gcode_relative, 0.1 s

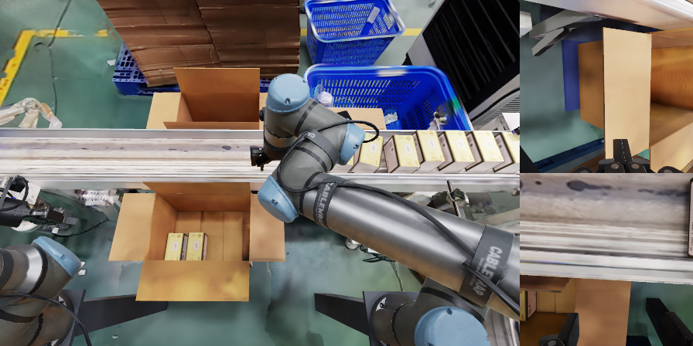R 411 -145 139, 1 0 -100, 8 -100 0, 75. L 271 478 29, 0 -67 -74, 0 -74 67, 0. Camera 99 -99 802, 40 0 -92, 1 -100 0

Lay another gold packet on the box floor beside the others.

T1 G91 G1 X17.6 Y-22.6 Z-0.5 A-0.1 B-0.1 C0.2 S74.4
T2 G91 G1 X0.0 Y0.0 Z0.0 A0.0 B0.0 C0.0 S0.0
